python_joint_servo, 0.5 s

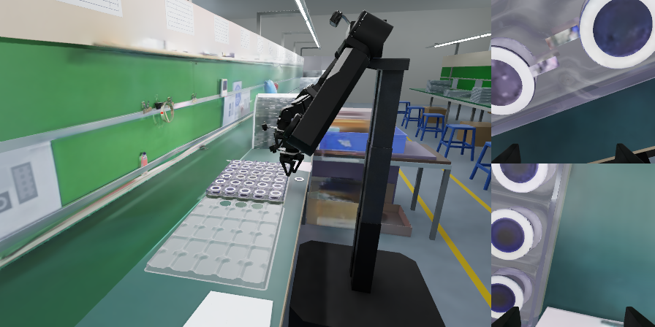R joints -35 38 82 -110 -57 -57 61, 319 -155 106, 17 6 -98, 26 -97 -1, 57. L joints 29 -26 -90 108 42 64 -75, 227 88 64, 1 2 -100, -36 -93 -2, 51. Camera 113 1248 472, 25 -92 -31, -97 -26 0
right.servo_j([-0.618, 0.667, 1.428, -1.928, -0.991, -0.991, 1.066])
right.gripper.move(0.057)
left.servo_j([0.504, -0.460, -1.573, 1.885, 0.737, 1.126, -1.305])
left.gripper.move(0.051)

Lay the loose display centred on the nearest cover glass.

right.servo_j([-0.606, 0.769, 1.304, -1.880, -1.040, -0.862, 1.022])
left.servo_j([0.524, -0.257, -1.697, 1.818, 0.738, 1.320, -1.307])
left.gripper.move(0.050)
